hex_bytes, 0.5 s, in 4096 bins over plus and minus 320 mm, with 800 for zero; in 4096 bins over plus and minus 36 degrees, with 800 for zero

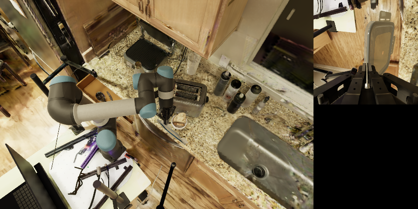R 49 1064 451, 4 84 -54, 74 34 58, 3. Camera 1435, 0 89 46, 100 0 0

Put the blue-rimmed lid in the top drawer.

BA38F277858C920500FFB
